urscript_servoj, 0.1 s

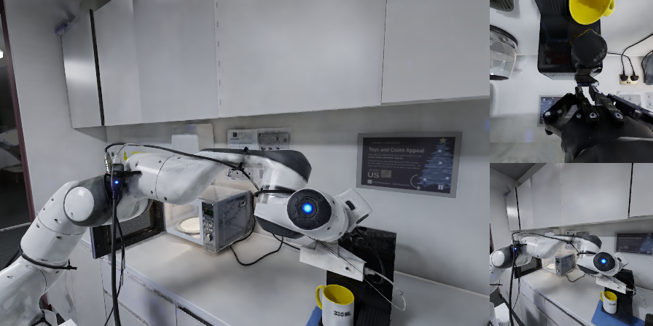R joints -46 36 -20 -69 79 116 -91, 570 -629 290, 89 2 -46, -2 100 0, 24. Camera -96 -779 574, 80 59 -13, 59 -80 -2
servoj([-0.8054, 0.6348, -0.3550, -1.1972, 1.3775, 2.0193, -1.5966])
rq_move(186)

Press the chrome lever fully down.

servoj([-0.8073, 0.6194, -0.3521, -1.2448, 1.3909, 2.0240, -1.6334])
